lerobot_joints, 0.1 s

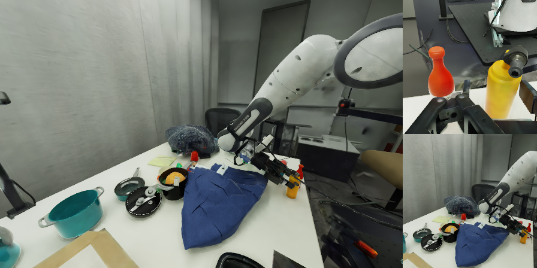R joints -9 51 -13 -90 -5 71 -14, 349 -185 62, -93 14 -34, 15 99 0, 62. Camera 429 357 410, 50 -80 -33, -85 -53 -1
{"j1.pos": -9.2, "j2.pos": 50.6, "j3.pos": -12.9, "j4.pos": -89.6, "j5.pos": -5.1, "j6.pos": 70.8, "j7.pos": -13.6, "grip.pos": 71}

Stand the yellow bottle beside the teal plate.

{"j1.pos": -9.2, "j2.pos": 50.1, "j3.pos": -12.8, "j4.pos": -90.1, "j5.pos": -5.1, "j6.pos": 70.8, "j7.pos": -13.5, "grip.pos": 71}
